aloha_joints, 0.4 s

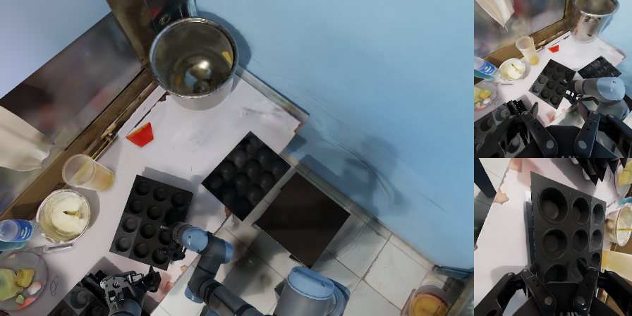R joints -38 -115 -111 -15 94 -98, 502 236 90, 24 42 -87, 43 76 49, 87. L joints -44 -53 -111 -85 70 42, 374 291 421, 47 1 -88, 2 -100 0, 88. Camera 419 -29 1478, 22 -5 -98, -22 -97 0
[-0.761, -0.932, -1.937, -1.482, 1.230, 0.728, 1.00, -0.666, -2.014, -1.938, -0.255, 1.639, -1.706, 0.99]

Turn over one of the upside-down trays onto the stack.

[-0.761, -0.932, -1.937, -1.482, 1.230, 0.728, 1.00, -0.677, -1.944, -2.003, -0.220, 1.653, -1.656, 0.99]
